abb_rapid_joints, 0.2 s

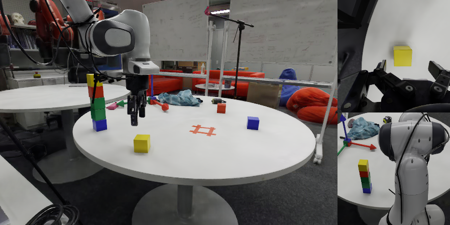R joints 8 8 -21 -141 7 149 43, 467 -113 105, -1 1 -100, 88 47 0, 89. Camera 25 -567 324, 77 57 -28, 59 -81 1
MoveAbsJ [8.1,8.0,-21.2,-141.0,6.8,148.5,42.6], vmax, fine, tool0;
g_MoveTo 88.9;

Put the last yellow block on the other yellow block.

MoveAbsJ [7.2,10.5,-21.0,-140.3,8.0,150.6,38.7], vmax, fine, tool0;
